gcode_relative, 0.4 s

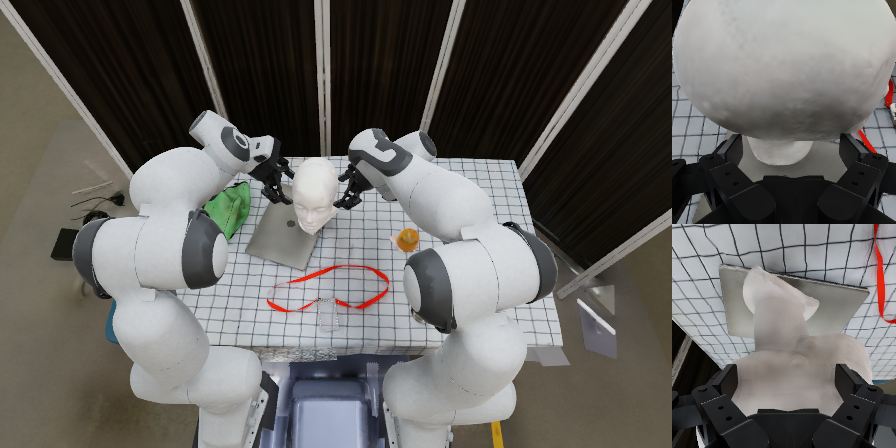R 542 -3 237, 7 64 -77, -100 8 -2, 85. L 543 136 237, -2 -62 -78, -100 2 1, 85. Camera -116 -35 1184, 50 3 -86, 6 -100 0

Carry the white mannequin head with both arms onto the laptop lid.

T1 G91 G1 X8.9 Y43.1 Z0.3 A0.5 B0.5 C0.0 S84.9
T2 G91 G1 X8.7 Y42.8 Z0.3 A0.2 B0.1 C-0.3 S84.9
